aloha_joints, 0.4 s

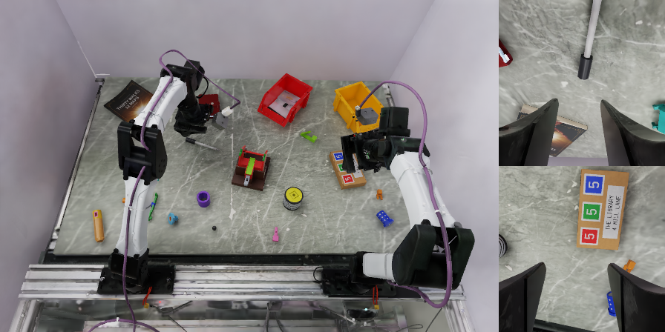R joints -5 74 61 -44 -11 -17, 303 -307 152, 55 15 -82, 27 -96 0, 71. L joints -15 138 132 -79 6 87, 472 199 80, 5 -14 -99, -98 19 -8, 49. Camera -200 28 953, 52 -3 -85, 0 -100 3
[-0.257, 2.406, 2.297, -1.381, 0.107, 1.514, 0.53, -0.079, 1.295, 1.072, -0.775, -0.198, -0.301, 0.78]

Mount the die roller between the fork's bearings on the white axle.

[-0.279, 2.501, 2.392, -1.468, 0.073, 1.619, 0.53, -0.079, 1.295, 1.070, -0.761, -0.198, -0.296, 0.78]
